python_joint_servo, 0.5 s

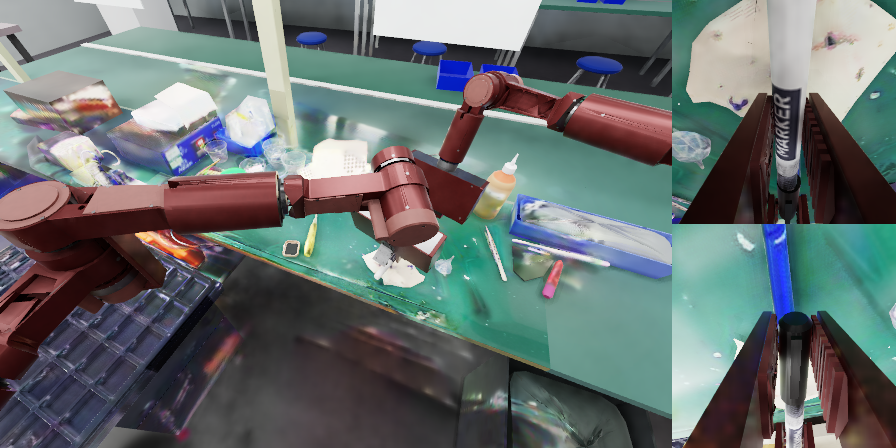R joints 37 77 -10 -49 112 88 77, 691 -188 62, -18 16 -97, -67 -74 0, 14. L joints -35 104 2 -69 -80 75 137, 620 -125 63, 23 -20 -95, 66 75 0, 11. Base. Camera 293 -1 544, 65 0 -76, 0 -100 -1
right.servo_j([0.651, 1.338, -0.167, -0.858, 1.949, 1.538, 1.335])
right.gripper.move(0.014)
left.servo_j([-0.615, 1.806, 0.042, -1.206, -1.393, 1.307, 2.396])
left.gripper.move(0.011)
base.move(0.000, 0.000, 0.000)

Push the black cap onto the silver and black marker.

right.servo_j([0.658, 1.317, -0.170, -0.911, 1.954, 1.524, 1.369])
right.gripper.move(0.000)
left.servo_j([-0.615, 1.808, 0.042, -1.207, -1.390, 1.303, 2.397])
left.gripper.move(0.000)
